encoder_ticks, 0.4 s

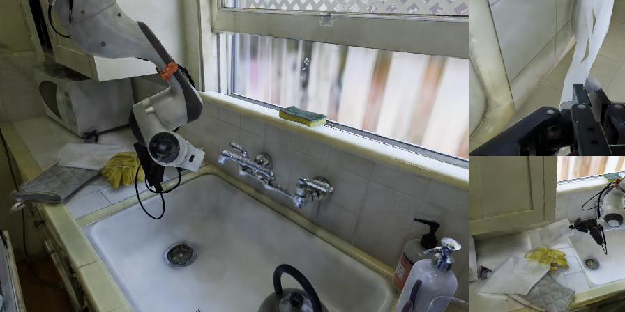R joints 19 29 -7 -126 124 132 -84, 589 241 107, 49 72 -49, 1 56 83, 9. Camera 169 -542 554, 58 67 -47, 76 -65 1
2268,2380,1966,615,3454,3554,1090,9

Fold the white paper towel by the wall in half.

2265,2386,1967,622,3453,3546,1093,0
